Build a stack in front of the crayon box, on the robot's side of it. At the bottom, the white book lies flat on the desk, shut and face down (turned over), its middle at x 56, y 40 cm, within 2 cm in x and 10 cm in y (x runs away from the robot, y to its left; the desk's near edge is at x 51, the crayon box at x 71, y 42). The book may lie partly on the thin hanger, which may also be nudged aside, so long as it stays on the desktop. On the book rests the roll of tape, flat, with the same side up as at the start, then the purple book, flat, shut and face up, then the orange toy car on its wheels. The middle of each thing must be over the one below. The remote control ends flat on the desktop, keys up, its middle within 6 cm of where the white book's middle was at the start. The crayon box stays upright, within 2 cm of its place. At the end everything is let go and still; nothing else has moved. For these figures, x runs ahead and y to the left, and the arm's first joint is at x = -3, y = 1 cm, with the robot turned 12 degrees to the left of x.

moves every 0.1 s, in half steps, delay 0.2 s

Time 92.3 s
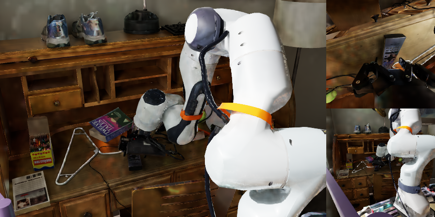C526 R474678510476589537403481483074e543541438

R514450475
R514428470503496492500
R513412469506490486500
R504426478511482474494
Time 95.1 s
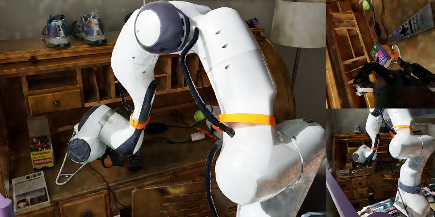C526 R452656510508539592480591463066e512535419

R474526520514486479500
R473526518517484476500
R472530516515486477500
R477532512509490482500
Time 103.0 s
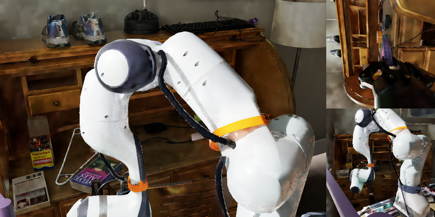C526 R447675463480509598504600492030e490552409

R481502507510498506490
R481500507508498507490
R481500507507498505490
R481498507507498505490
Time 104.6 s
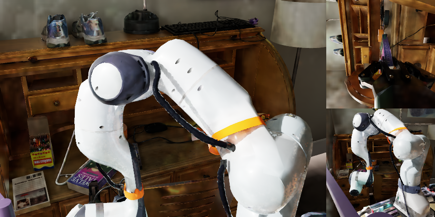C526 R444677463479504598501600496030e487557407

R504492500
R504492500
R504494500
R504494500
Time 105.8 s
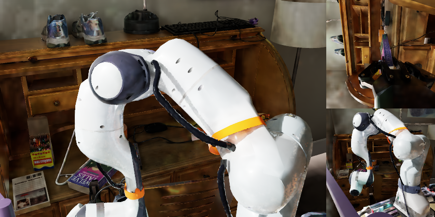C526 R445676463479503598501600497030e487556407

hold
hold
hold
hold
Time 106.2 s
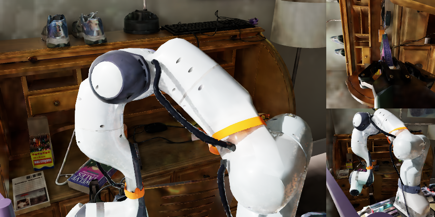C526 R445675463479503598501600497030e488556407

hold
hold
hold
hold
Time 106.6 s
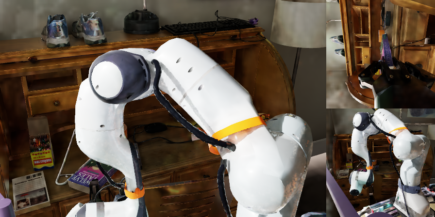C526 R445675464479503598501600497030e488556407

hold
hold
hold
hold
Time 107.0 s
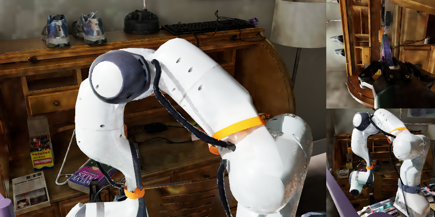C526 R445676464479503598501600497030e488556407

hold
hold
hold
hold
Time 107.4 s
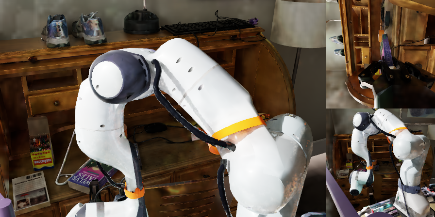C526 R445676464479504598501600497030e488556407

hold
hold
hold
hold
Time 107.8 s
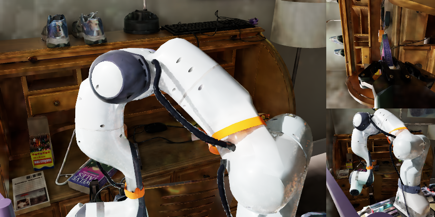C526 R445676464479504598501600497030e488556407

hold
hold
hold
hold
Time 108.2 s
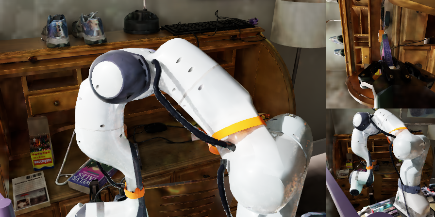C526 R445676464479504598501600497030e488556407

hold
R500500500500500500532
R500500500500500500532
R500500500500500500532
R500500500500500500524
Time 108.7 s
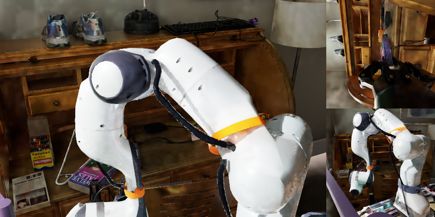C526 R445676464479504598501600497034e488556407

R499502498500500500516
R501504497500500500507
R501504497
R501504497
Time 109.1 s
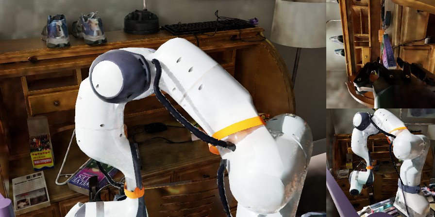C526 R445675464479503598501600497062e488556407

R501504497
R501504497
R502504499
R502504499
R502504499
R508502471
R514502444
R519488423497502504500
R523476414496504506500
R521444440489512514500
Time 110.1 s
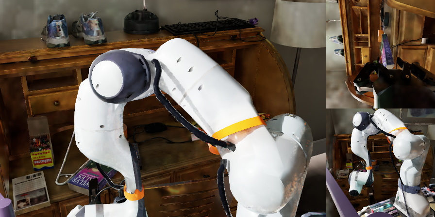C526 R446676458480505598501600495062e487555406

R517416471483518520500
R515392503479526524500
R517384525473530527500
R522396543470536524500
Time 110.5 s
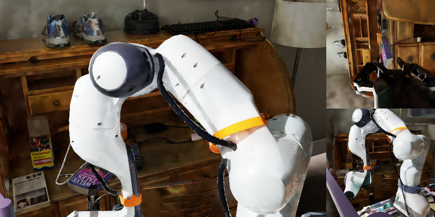C526 R448672450486509599496599490062e489551404

R525412553470540520500
R526436563470544511508
R520458570471546506508
R512474577471546504509
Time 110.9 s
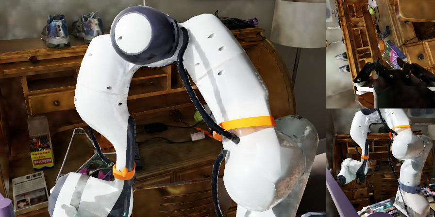C526 R450658456504522597481596479063e499536406

R507486580471546504500
R504492583469546505500
R503492584470548507500
R501494585470548511500
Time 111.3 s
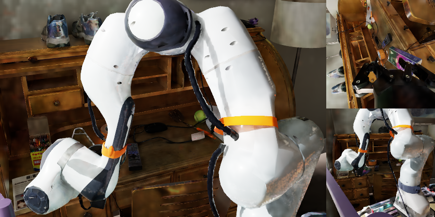C526 R453654467526535590472592472073e506532409

R499500586472546515500
R499508586472546519500
R500512588472546521500
R499516590474544524500
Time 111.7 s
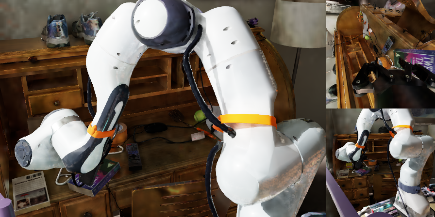C526 R455651479544549575459586468073e509533414

R496516592475544526500
R497518594477542530500
R495518595479542533500
R496520597483540538500
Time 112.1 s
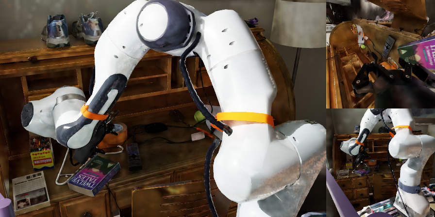C526 R457651492553563557442576470073e512536421

R496520597486538539500
R497522598490536541500
R497522598492536542500
R497524598496534545500
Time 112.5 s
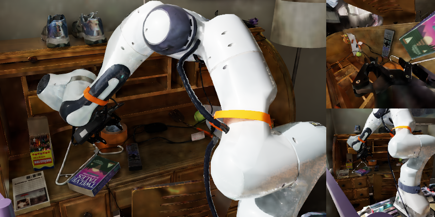C526 R458652507549578539421559481073e517541428

R497524598500534545500
R497526596506532546500
R497526596509532547500
R495522565508524534500
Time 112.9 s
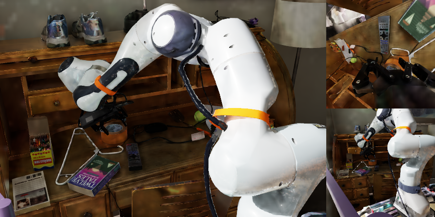C526 R458654522535588532408539494073e522545434

R497520560509522531500
R494520555510520529500
R494518555510518529500
R500516543507514519500
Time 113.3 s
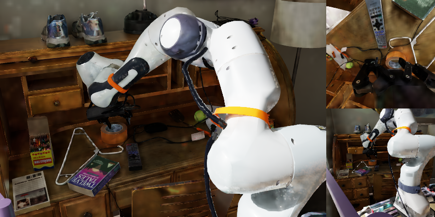C526 R458656532522592533402521506073e527547437

R502516539506512517500
R500514536507512514500
R499514534507510514500
R501512533506510512500
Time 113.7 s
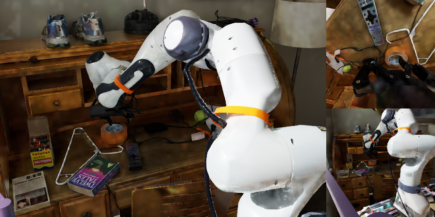C526 R459657537515592535401512511073e529549439

R502512530505508511500
R504512529505508511500
R504512529507508510500
R503514528507508510500
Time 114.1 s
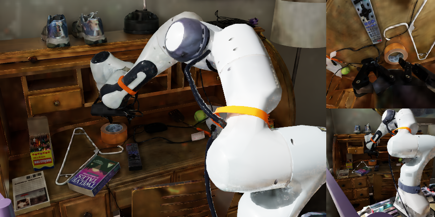C526 R458657541510592537401505516073e530550440

R503512523505506506500
R502512517
R503510514
R502508513
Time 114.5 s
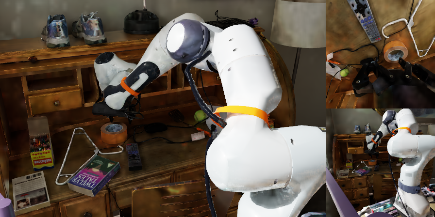C526 R458658543508592538402501518073e531550441

R503508510
R503508510
R503508510
R502506508
R498502505
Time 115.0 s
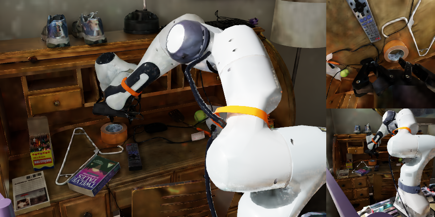C526 R459658544507592539402500519073e531551441

R497500504
hold
hold
hold
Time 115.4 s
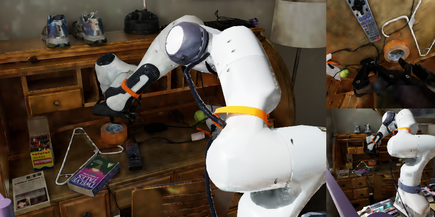C526 R458659545507592539402500519073e530552441

hold
hold
hold
hold
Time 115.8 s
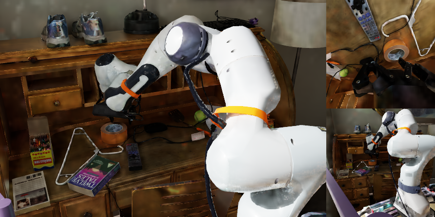C526 R459659545508591540402500519073e530552441

hold
R505524509
R508548520
R508560525
R503562528
R499556528
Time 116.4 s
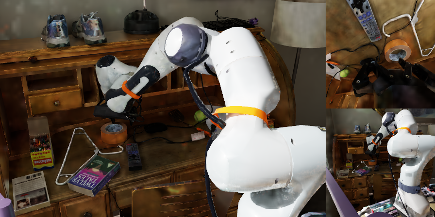C526 R460662546509591539402501520073e530554442

R494548528
R491542527
R491540527
R493528522
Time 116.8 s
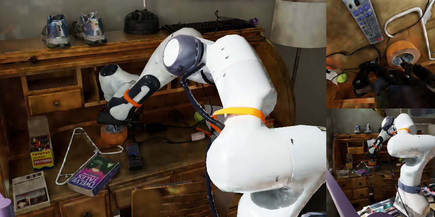C526 R462671549509592539402500521073e529561444

R493516517
R493506513
R493500508
R494498505500494500460
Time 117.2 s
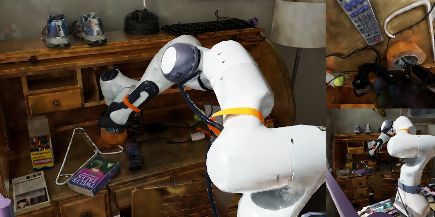C526 R461675551509592539402500521073e528565445

R496500505500494500460
R497500504500496500460
R498502501500498500460
R498502501500498500460
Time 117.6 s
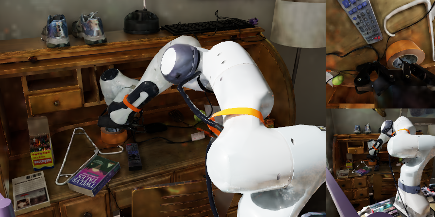C526 R461674552508591540402500520056e528566445

R497502499498500501460
R499500498498500501467
R502500499498502501476
R504500498498502501477
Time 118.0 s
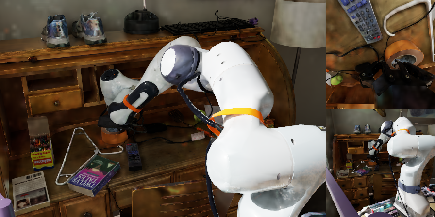C526 R460675552508591540402500518023e527566445

R504500498498502501477
hold
hold
hold
hold
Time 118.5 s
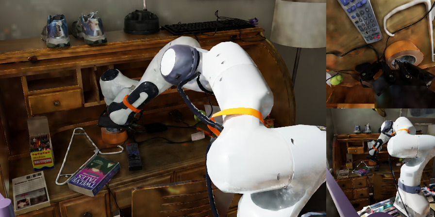C526 R460675552508591540402500519023e527566445

R501472493
R498444487
R490424463
R483408437
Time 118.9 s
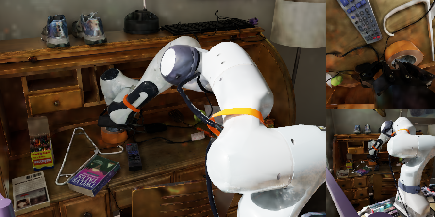C526 R460674552507592540402499519023e528566445

R479420407
R481438388
R487458383
R489468382
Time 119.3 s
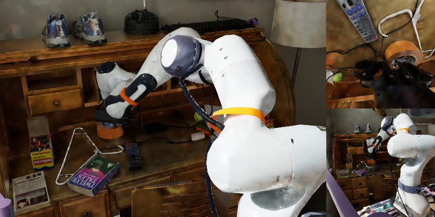C526 R456666547505592540402498518023e528559443

R488470385
R488468394
R486466395505500497490
R487464396507500496490
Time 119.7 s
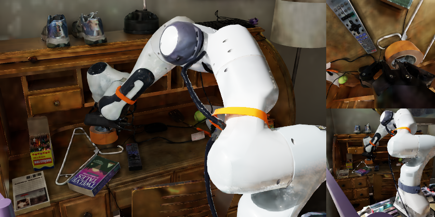C526 R452665532507593537402500519023e527550439

R487464401508498498490
R485464400508498498490
R485464400509498500490
R485464404509498500490
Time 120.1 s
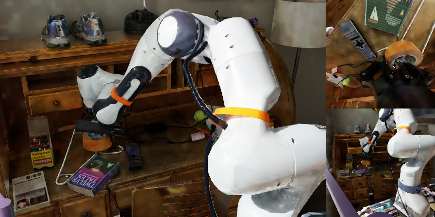C526 R448664518508593536402501519023e525543434

R482464404509498500490
R479464403509500500490
R478466405509500500490
R474466405509498500490
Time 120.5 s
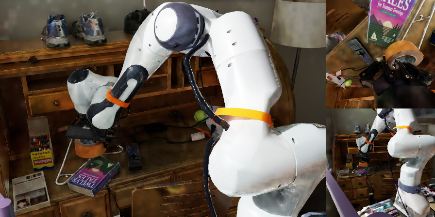C526 R444663505508593536402501519023e523538429

R470468407511498499490
R471468414510498497490
R468470415510500497490
R462470418510500497490
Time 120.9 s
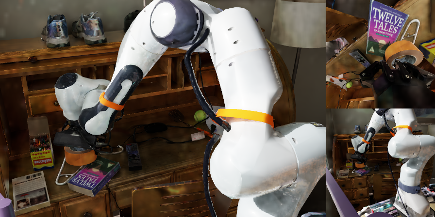C526 R438662492507593536402500519023e520534425

R463470423510500497490
R455472426510500497490
R450474429508500498490
R447476437509502500490
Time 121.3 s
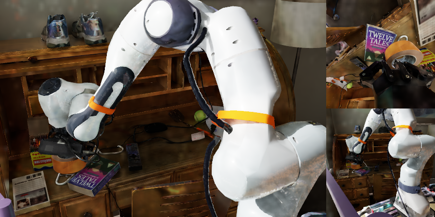C526 R429662478507593536402501518023e516533420

R437478443509502500490
R428482447507502501490
R425486451506502499490
R422498453
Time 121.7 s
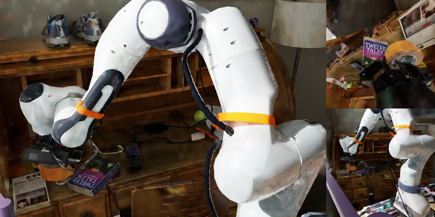C526 R421660468507592538402501518023e511534417

R426506457
R433510460
R444508470
R460512483
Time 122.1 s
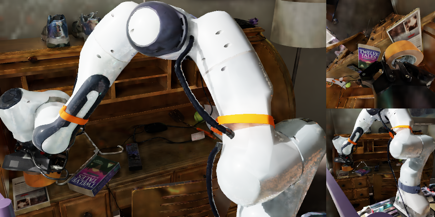C526 R412661462508592539401501517023e506537415

R470514490
R479516498
R484512499
R484510499505504502490
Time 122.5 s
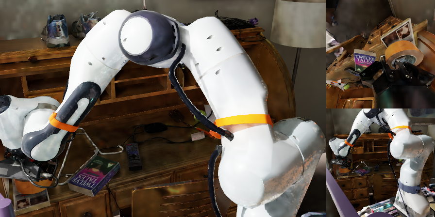C526 R407665458508592538402501517023e502541415

R484506499505502502490
R484504499505502502490
R482504500506502504490
R483500502508502503490
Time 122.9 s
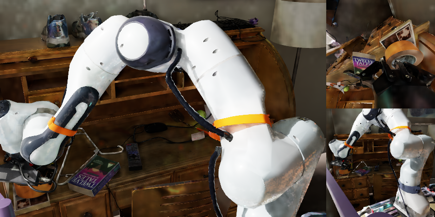C526 R406669458509593537402502518023e500544416

R485498501508500503490
R487496502507500501490
R487496502505500502490
R487496502505500502490
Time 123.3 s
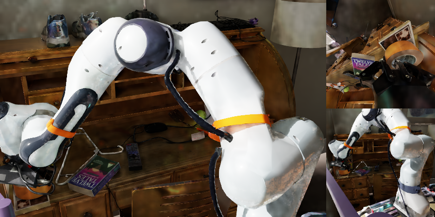C526 R406669457509592537402502519023e500545415

R489496501505500502490
R492494502505500502490
R495494503
R497494504
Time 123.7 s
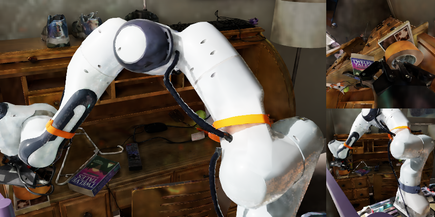C526 R405670457508592538402501519023e499545415

R500494504
R502494504
R504496503
R503496501
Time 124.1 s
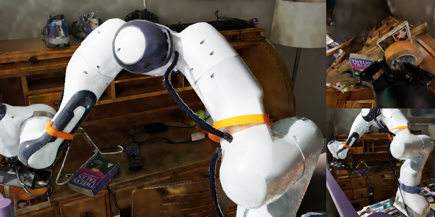C526 R404669457508592539402500519023e499545415

R503496501
hold
hold
hold
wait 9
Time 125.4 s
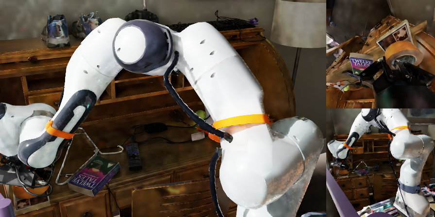C526 R404669458508592540402500519023e499545415

R503502496
R503502496500500500521
R503502496500500500521
R503502496500500500521
R503502496500500500514
R504506495499500498505
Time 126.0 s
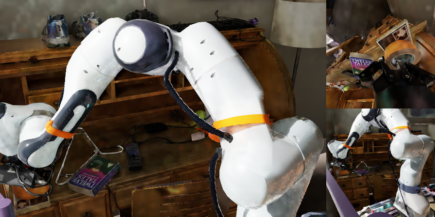C526 R404668458508591540402500519034e499545415

R504508495
R503506496
R499504498
hold
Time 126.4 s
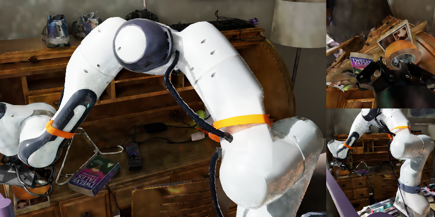C526 R404668458508591540402500519044e499545415

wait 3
R495476489
R494450479
R493424468500498500500
R497406459501498497500
R514416461505484488509
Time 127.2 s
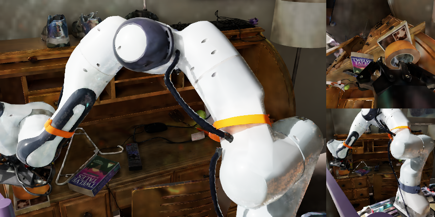C526 R404666457508591540402500519044e499543414

R530432467511472478509
R544454475514464470514
R548470484518460469507
R548478493521456467510
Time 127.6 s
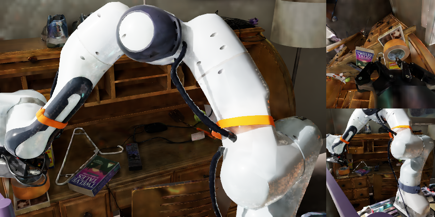C526 R403654452510589545401505512054e501537409

R546480499521454467500
R547480500524454468505
R546478501524454468500
R545480500526454467500
